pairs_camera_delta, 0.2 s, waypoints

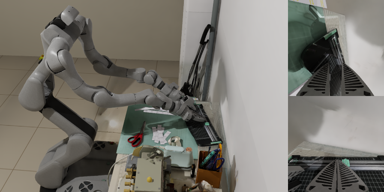R 361 143 1959, 82 35 45, 20 56 -81, 0. L 303 89 2037, 78 62 7, 52 -57 -63, 33. Camera 1266, 0 -83 -56

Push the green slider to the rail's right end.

R: position x=+4 y=+3 z=-5 rotation rx=+0.0 ry=+0.6 rz=-0.2 | L: position x=-2 y=+3 z=+1 rotation rx=+0.0 ry=-0.1 rz=+0.5 grip=+1
